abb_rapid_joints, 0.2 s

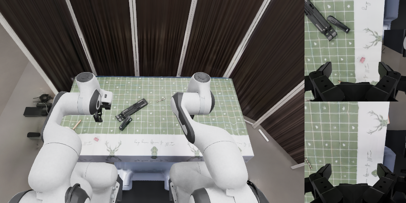R joints 0 -41 0 -152 1 113 44, 340 -244 315, 3 1 -100, -100 -1 -3, 85. L joints -1 -41 0 -152 0 112 46, 334 243 316, 1 0 -100, -100 3 -1, 85. Camera -157 -23 1219, 54 -2 -84, -1 -100 2
T_ROB_R: MoveAbsJ [0.3,-40.7,0.4,-152.5,1.0,113.4,44.4], vmax, fine, tool0;
T_ROB_R: g_MoveTo 84.9;
T_ROB_L: MoveAbsJ [-1.1,-41.1,0.1,-152.4,0.1,112.0,45.8], vmax, fine, tool0;
T_ROB_L: g_MoveTo 84.9;

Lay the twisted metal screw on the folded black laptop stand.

T_ROB_R: MoveAbsJ [0.7,-38.4,0.6,-151.8,1.1,115.0,44.0], vmax, fine, tool0;
T_ROB_R: g_MoveTo 45.0;
